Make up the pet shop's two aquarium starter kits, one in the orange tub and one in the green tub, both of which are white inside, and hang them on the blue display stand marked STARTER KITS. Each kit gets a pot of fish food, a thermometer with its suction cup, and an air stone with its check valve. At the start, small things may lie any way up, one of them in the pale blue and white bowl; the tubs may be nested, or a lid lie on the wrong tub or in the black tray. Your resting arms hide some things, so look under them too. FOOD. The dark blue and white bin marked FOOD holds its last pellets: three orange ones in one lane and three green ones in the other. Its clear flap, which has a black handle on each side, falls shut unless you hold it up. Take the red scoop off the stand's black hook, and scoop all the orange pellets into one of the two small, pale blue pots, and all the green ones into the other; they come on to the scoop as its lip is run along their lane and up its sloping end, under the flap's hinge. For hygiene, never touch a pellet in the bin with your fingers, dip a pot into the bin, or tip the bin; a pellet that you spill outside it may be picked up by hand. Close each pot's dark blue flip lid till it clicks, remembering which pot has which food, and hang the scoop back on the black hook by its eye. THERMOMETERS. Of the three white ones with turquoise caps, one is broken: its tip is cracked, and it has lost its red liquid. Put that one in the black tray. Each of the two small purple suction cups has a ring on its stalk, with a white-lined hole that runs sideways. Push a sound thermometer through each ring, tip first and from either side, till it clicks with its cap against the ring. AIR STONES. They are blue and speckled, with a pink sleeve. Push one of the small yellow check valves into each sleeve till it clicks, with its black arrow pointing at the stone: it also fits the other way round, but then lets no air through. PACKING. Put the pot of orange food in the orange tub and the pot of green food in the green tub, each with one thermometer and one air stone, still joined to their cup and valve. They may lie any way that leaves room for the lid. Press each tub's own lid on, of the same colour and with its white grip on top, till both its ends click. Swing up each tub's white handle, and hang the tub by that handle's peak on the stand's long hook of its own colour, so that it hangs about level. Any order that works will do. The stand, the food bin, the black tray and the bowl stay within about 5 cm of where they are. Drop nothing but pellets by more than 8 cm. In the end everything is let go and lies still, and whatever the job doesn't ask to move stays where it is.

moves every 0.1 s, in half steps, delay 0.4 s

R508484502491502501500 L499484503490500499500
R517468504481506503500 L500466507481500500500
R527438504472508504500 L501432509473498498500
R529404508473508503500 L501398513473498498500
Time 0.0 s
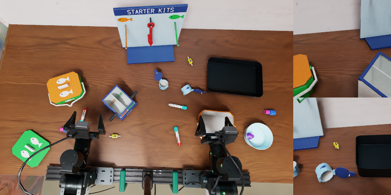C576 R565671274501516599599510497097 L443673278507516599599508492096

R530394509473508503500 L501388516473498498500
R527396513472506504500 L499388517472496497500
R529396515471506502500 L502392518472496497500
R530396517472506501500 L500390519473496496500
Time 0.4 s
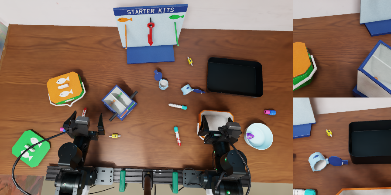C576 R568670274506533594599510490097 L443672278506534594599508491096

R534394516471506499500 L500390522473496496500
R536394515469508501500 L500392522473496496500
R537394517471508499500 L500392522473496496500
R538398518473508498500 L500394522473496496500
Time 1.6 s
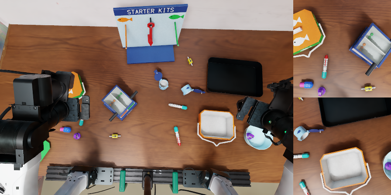C576 R584633277511588546594505467097 L442633284501589546600503491096

R510486501503500493500 L504484502506498494500
R510486501 L504484502506498494500
R508490502 L502486503504500495500
R506494501 L501492502
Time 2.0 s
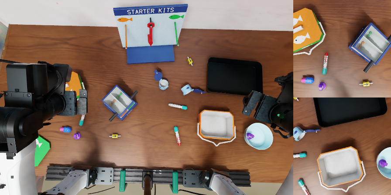C576 R586630278513589543594503465097 L442629286502590543600502492096

hold
hold
hold
hold
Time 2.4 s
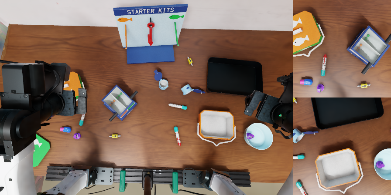C576 R587628278515589544594501465097 L443627286503589545600500492096

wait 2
L517512504502510506500
L533522507503520512500
L551540510502532518500
L561550506502540525500
L563550505504544528469
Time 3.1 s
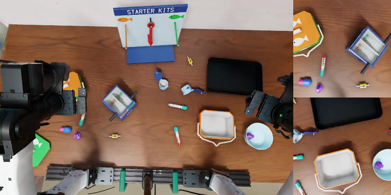C576 R587628278516588544594501466097 L443627286504589545600499492096

L562550503506546532469
L560550504507546533486
L557550504505546534500
L554548506507544533500
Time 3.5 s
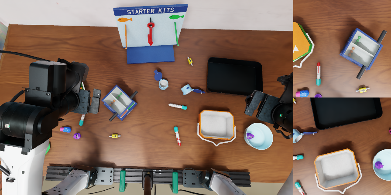C576 R587628278516588544594501466097 L451632289507589545598503479096

L553550509504544533500
L556558509503544534500
L560564512504546536500
L562566512504548536500
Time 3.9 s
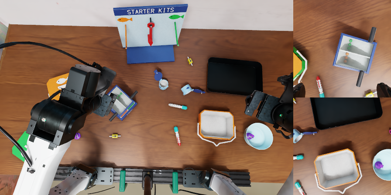C576 R587628278516588544594501466097 L465640291508588547587516454066

L561564511505548537500
L561564511505550537500
L561564511505550537500
L560564509505550537500
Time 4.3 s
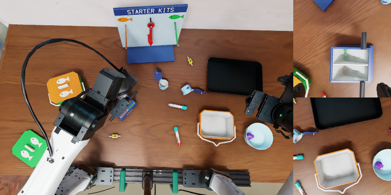C576 R587628278516588544594501466097 L477647293509588548572528436066

L562564508505550537500
L562566508505550537500
L563564509505550537500
L563562509507550536500
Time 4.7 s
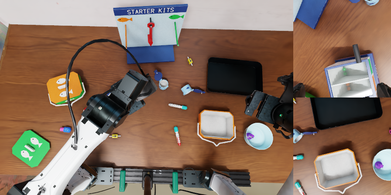C576 R587628278516588544594501466097 L489655296509587548549538422066

L567556512507552533500
L571546514509552532500
L574540515511554531500
L576540515511554528500
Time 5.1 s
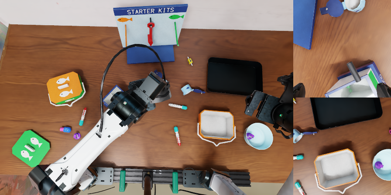C576 R587628278516588544594501466097 L500665298508588546523544413066

L576540515511554528500
L574540515511552528500
L572538513511550528500
L572540513511552528500
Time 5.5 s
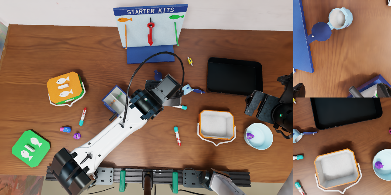C576 R587628278516588544594501466097 L510673300508589545498545411066

L575540514511552528500
L577544512511554528500
L576544511511552528500
L554530506510540522500
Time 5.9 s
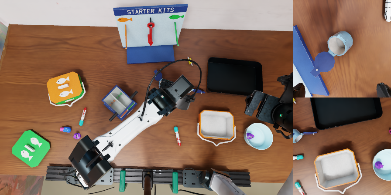C576 R587628278516588544594501466097 L523682302509589545468545417066

L548524505509536521500
L544520505509532518500
L545524504509532518500
L537528498507528519500
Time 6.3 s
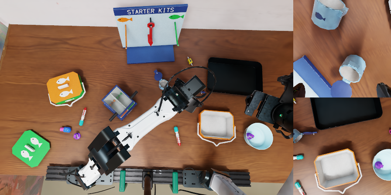C576 R587628278516588544594501466097 L534689305510589545444542429066

L531524497506524517500
L526518495505520516500
L524516497506518513500
L523516495505516511500
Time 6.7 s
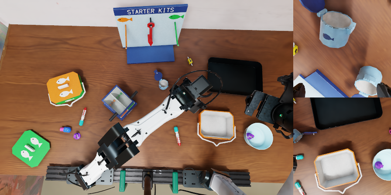C576 R587628278516588544594501466097 L541692307511588546432540439066

L522518493505516511500
L522518493505516511500
L519516493505514511500
L513514491504510509500
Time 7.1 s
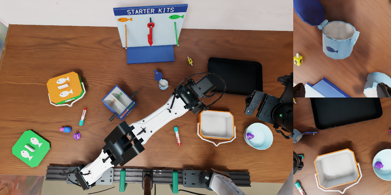C576 R587628278516588544594501466097 L544695308511588546425537445066

L511510491503508508500
L509508492503506508500
L509508492503506505500
L508510490503506505500
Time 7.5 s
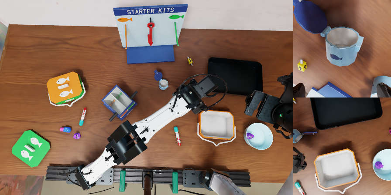C576 R587628278516588544594501466097 L546696308511588546422536449066

L506512491503504505500
L501512494
L496512498
L496508500
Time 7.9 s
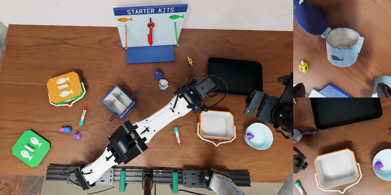C576 R587628278516588544594501466097 L547696308511588546421535450066

L494508499
L494506499
L496506498
hold
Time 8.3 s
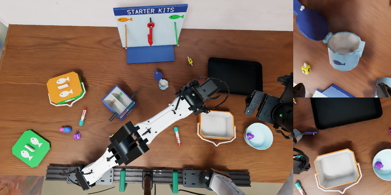C576 R587628278516588544594501466097 L548696307510588547419535452066

hold
hold
hold
L504512507
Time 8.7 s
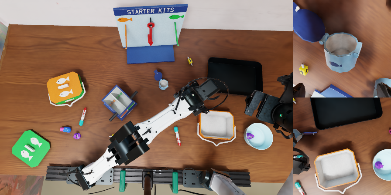C576 R587628278516588544594501466097 L547698307509588547419534452066

L509526513501502497500
L510542520
L506552520
L504544514
L504532517
L505516523
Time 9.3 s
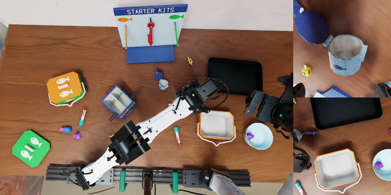C576 R587628278516588544594501466097 L549699308511587548420536453066

L507506526
L507502526
L507496526503500493500
L509494525503500493500
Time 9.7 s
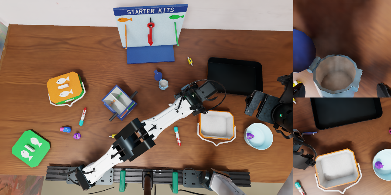C576 R587628278516588544594501466097 L549708308509588546418533453066

L506500525
L506504525
L505504523
L503500519
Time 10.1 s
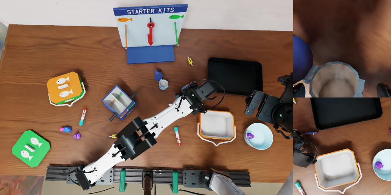C576 R587628278516588544594501466097 L550711310509588547418533454066

L503496515
L503494515
L503496515
L503496515
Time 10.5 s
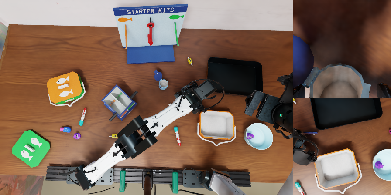C576 R587628278516588544594501466097 L550712311510588547418534454066

L500496512
L503496508
L504496502
L504496500
L503496498
